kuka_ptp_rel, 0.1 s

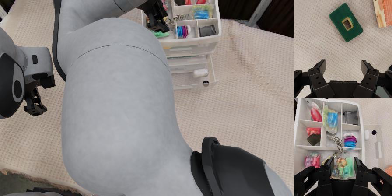R joints 81 35 -56 -96 4 112 55, 564 39 239, 12 -40 -91, -96 -29 0, 40. L joints 27 -29 -16 -169 -12 140 39, 310 326 151, 0 0 -100, -88 -47 0, 71. Camera 131 -15 843, 33 7 -94, 22 -98 0

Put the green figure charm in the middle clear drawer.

R: GRIP(40.1)
L: GRIP(69.9)
